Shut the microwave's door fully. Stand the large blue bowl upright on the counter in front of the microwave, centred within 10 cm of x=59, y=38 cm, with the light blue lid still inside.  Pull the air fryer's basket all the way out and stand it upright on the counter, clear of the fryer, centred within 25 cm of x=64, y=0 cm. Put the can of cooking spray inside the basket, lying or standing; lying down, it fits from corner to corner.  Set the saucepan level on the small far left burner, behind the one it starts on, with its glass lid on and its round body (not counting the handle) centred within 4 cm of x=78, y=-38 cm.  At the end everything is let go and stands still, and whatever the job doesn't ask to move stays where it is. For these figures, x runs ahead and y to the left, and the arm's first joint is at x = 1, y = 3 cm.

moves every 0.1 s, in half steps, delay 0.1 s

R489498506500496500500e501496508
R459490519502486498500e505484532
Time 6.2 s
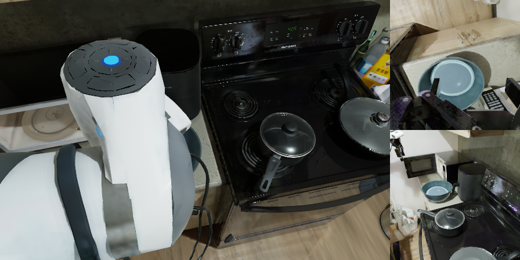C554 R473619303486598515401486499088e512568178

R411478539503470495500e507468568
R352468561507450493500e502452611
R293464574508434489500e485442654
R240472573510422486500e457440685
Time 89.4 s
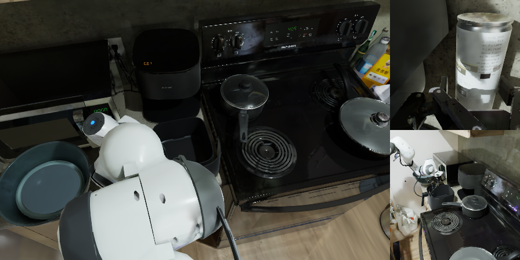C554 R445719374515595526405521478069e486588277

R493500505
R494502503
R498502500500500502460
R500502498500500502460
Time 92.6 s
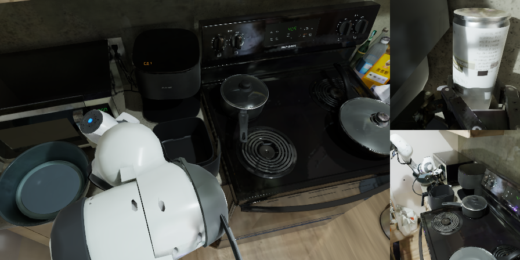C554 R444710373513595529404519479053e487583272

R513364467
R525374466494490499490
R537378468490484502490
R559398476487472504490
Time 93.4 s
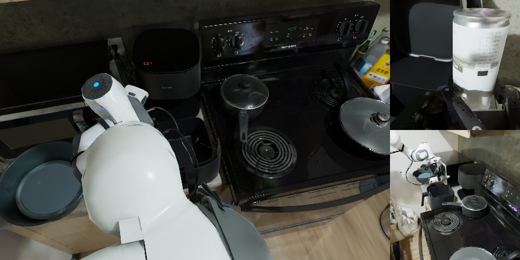C554 R458679369508596526408517464053e495567253

R544484499489462506490
R552482506489460508490
R556480507489454510490
R537478506491462510490
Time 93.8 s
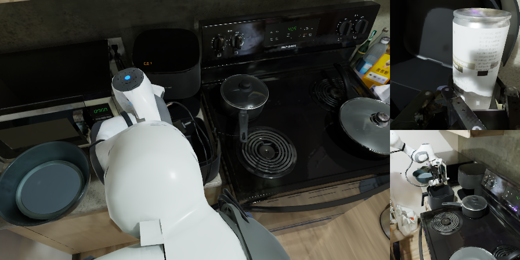C554 R469679369502598521416514447053e498567252

R550478506489460508490
R548478506489458508490
R536476508489462510490
R533472515491466510490
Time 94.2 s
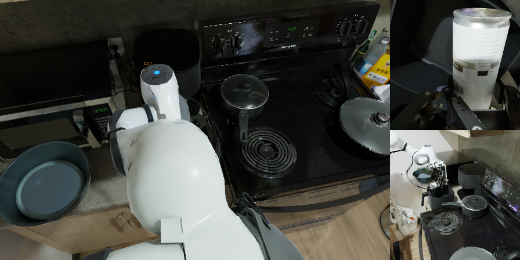C554 R480680369498599516427509433053e501566252

R525472518491468510490
R518472521494470511490
R512474522494472511490
R506478525494476511490
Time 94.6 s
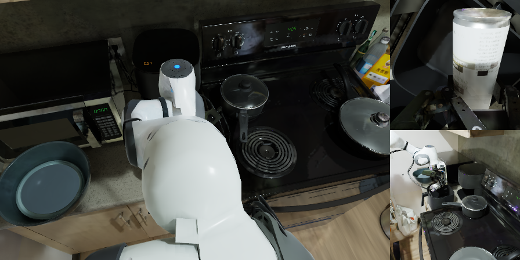C554 R487679368495599512436506424053e504566252

R500480526494480511490
R496482527496482513490
R494482527496482513490
R496482525496482513490
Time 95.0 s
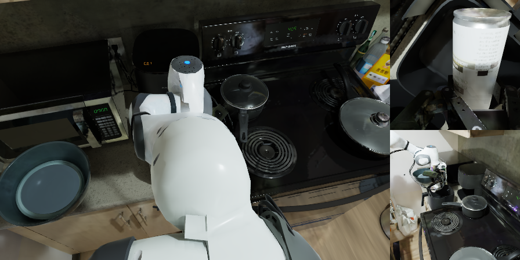C554 R491679369494599510441504419053e505567253

R498480525496482511490
R492478526498486511490
R486478525498490511490
R482478523500492510490
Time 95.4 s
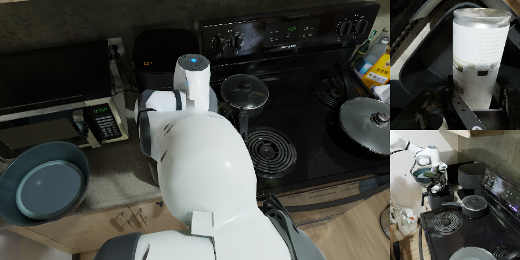C554 R494679369493599508445503416053e506567254

R480480524500492510490
R480480524500492510490
R480480524500492510490
R483480521500494510490
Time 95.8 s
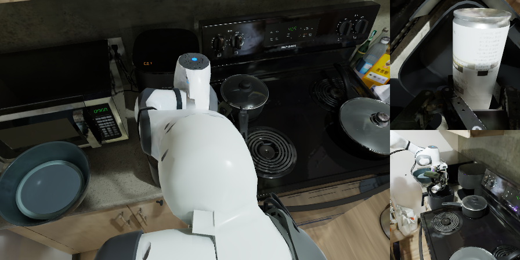C554 R493679369492599507446502416053e506568254

R491486518499496508490
R496492511
R499498506
hold
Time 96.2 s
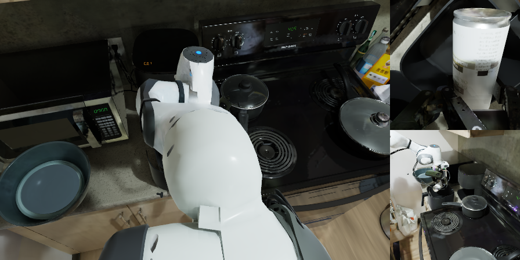C554 R491676372488599507448499414053e507569256

hold
R499500496
R499498496
R501498496
R501498496
R501498496
R501498496
R501498496
R501498496
R501508496
R501516496
R503540493502498498490
R503560495
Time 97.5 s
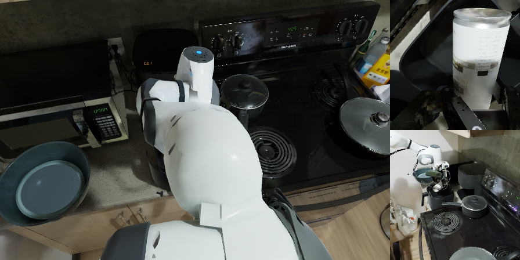C554 R491677372487599506448499414053e508569257

R504586499
R503602506
R505584507
R506588509
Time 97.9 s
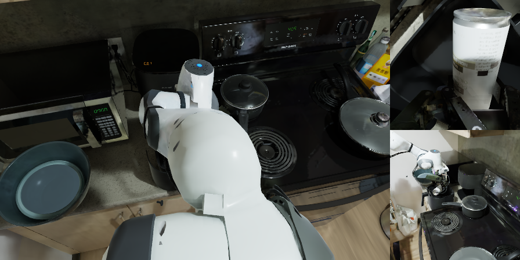C554 R491687370486599505448497415053e509571259

R508590511505498495490
R508572511505496493490
R506574509503496493490
R506570509505496493490
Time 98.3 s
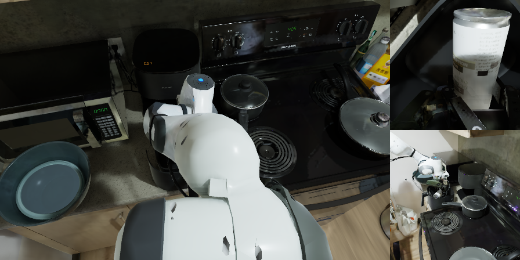C554 R491698370485599505448497415053e510574264

R506568509505496493490
R506556509505498493490
R506550509505498493490
R506544509505498493490
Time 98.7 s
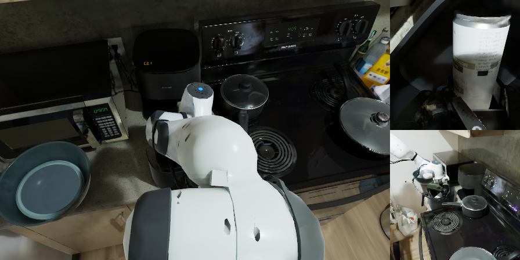C554 R491706370485599505448496415053e511577268

R506540509505498493490
R505536507505498493490
R505534507505498493490
R505534507505498493490
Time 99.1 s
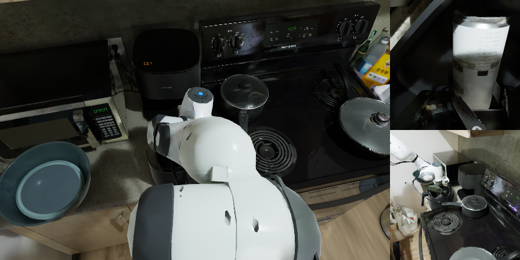C554 R491710371485599505448497415053e511579270

R505534507505498493490
R503534508505498493490
R503530508505498493490
R503524508505498493490
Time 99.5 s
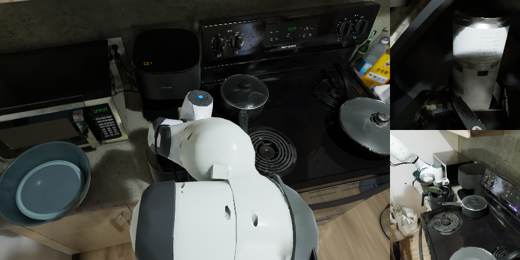C554 R491712371485599505448497414053e511580271

R503518508505498493490
R505514507505498493490
R505512507503498493490
R503512504
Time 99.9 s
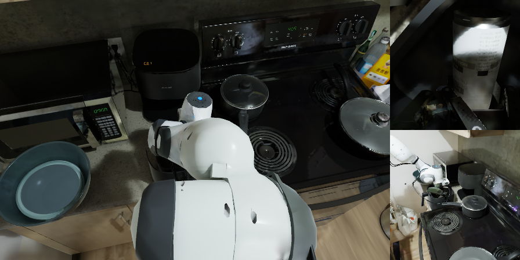C554 R491714371486599506449498414053e511581272

R500510502
R500506502
hold
hold
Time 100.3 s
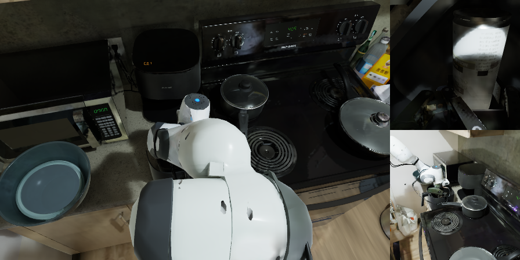C554 R491715371488599506449500414053e510581273

hold
hold
hold
R500498502500500500514
R500498502500500500513
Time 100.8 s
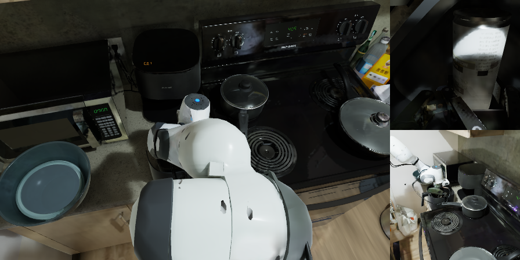C554 R491715371488599506449500414053e510582273

R500498502500500500513
R500498500500500500507
hold
hold
